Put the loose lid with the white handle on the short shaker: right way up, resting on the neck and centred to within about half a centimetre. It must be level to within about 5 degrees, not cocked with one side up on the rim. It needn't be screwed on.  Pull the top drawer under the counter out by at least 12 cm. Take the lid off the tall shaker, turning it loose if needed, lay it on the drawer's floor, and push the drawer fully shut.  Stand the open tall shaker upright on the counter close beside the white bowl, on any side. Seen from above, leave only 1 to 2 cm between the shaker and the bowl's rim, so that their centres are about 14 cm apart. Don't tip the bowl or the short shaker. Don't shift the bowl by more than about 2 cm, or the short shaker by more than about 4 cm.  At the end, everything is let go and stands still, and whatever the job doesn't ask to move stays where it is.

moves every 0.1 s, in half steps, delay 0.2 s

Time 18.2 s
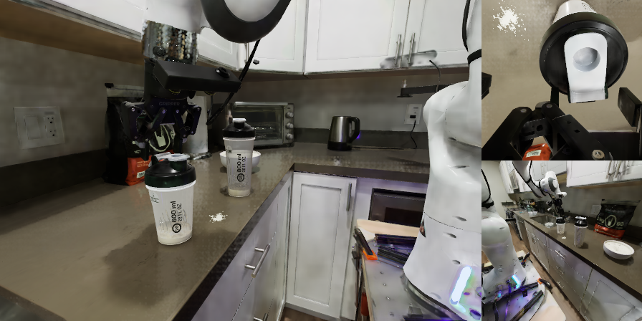C514 R461528362479596521431500428063e588425349

hold
hold
R500476500
R500454500
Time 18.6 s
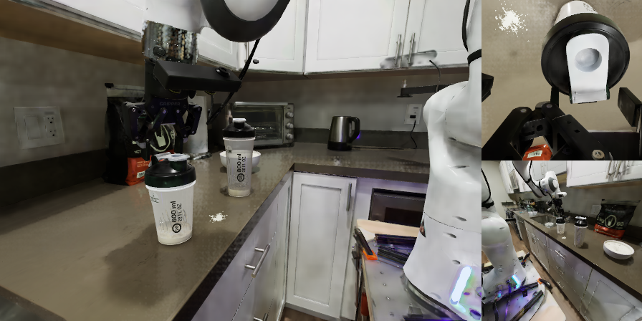C514 R462528363479596521430501428063e588425349

R510422494501496498500
R523398487505490496500
R570414463517472484500
R611440437528456474500
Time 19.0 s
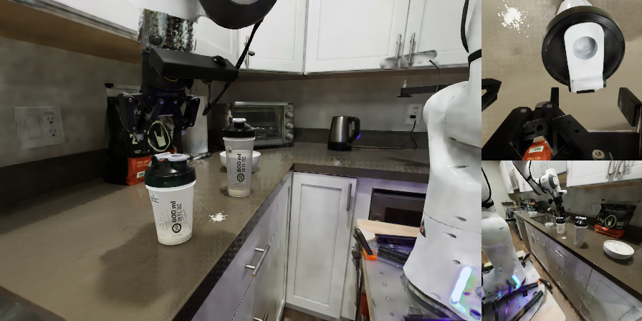C514 R461520363481596521430502428063e590424348

R645474417536442467500
R664494415543436462500
R671526435549430460500
R668546454552426458500
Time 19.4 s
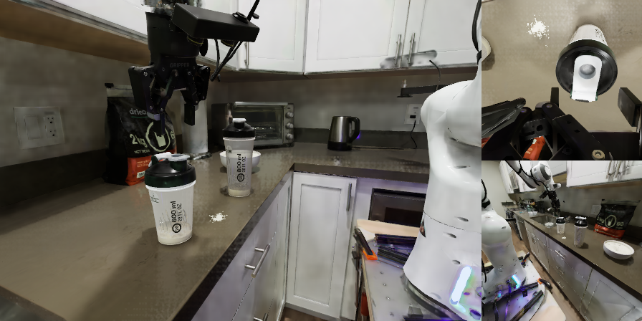C514 R477513351491595531451523416063e599424345

R639588495551428459500
R612622528549430460500
R582650555545436463467
R558664565540438464467
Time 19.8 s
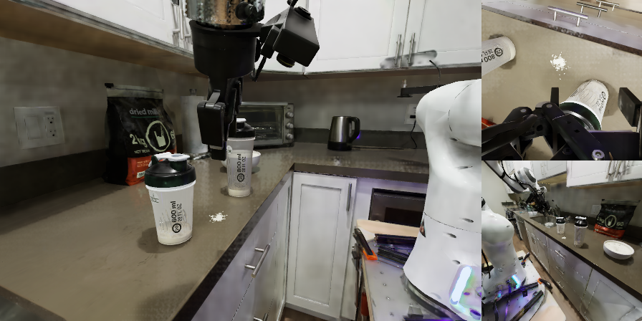C514 R498523344497585552490551415063e607424341

R541674563534440466470
R535680557531440464480
R534682555528442465489
R535686548528446465500
